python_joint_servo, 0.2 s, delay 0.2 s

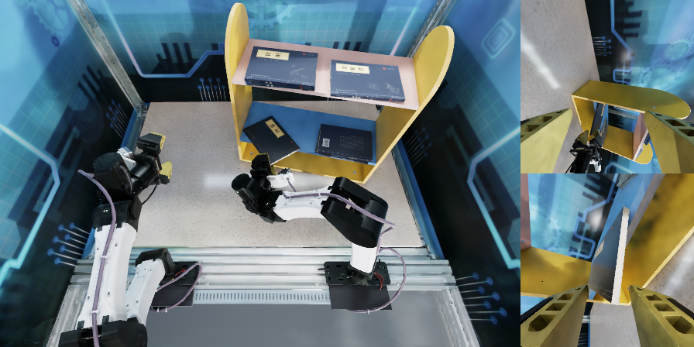R joints 61 109 57 22 72 96, 339 -22 150, 96 -23 -17, -24 -35 -91, 50. L joints 11 43 38 -14 27 -82, 297 282 269, 91 -28 -30, 29 -9 95, 92. Camera -113 1 849, 50 0 -86, 0 -100 -1
right.servo_j([1.064, 1.897, 0.988, 0.376, 1.256, 1.675])
right.gripper.move(0.050)
left.servo_j([0.191, 0.754, 0.664, -0.238, 0.472, -1.436])
left.gripper.move(0.092)

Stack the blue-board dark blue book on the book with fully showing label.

right.servo_j([1.037, 2.033, 0.962, 0.923, 1.401, 1.715])
left.gripper.move(0.093)
